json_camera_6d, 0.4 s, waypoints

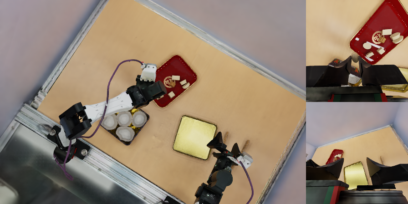R 296 150 1240, 46 -83 32, 80 55 26, 81. L -32 -60 1422, 7 -44 90, 99 12 -1, 26. Camera 1485, 0 -14 -99
{"right": {"position": [0.296, 0.150, 1.240], "rotation": [0.390, -0.134, -0.911, 0.796, 0.547, 0.260], "gripper": 0.081}, "left": {"position": [-0.032, -0.060, 1.422], "rotation": [0.103, -0.891, -0.443, 0.992, 0.122, -0.015], "gripper": 0.026}}

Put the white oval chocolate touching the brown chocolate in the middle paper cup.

{"right": {"position": [0.296, 0.150, 1.240], "rotation": [0.389, -0.134, -0.911, 0.796, 0.547, 0.260], "gripper": 0.081}, "left": {"position": [-0.095, 0.030, 1.388], "rotation": [0.401, -0.723, -0.563, 0.786, 0.587, -0.193], "gripper": 0.013}}
